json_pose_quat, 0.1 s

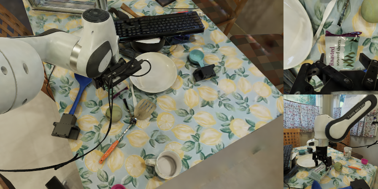R 675 171 52, -1 0 -100, -99 16 1, 83. Camera 462 -176 717, 34 29 -89, 66 -75 0
{"arm": {"position": [0.675, 0.171, 0.052], "rotation": [0.002, 0.649, -0.761, -0.004], "gripper": 0.083}}

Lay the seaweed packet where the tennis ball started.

{"arm": {"position": [0.680, 0.173, 0.045], "rotation": [0.001, 0.651, -0.759, 0.001]}}
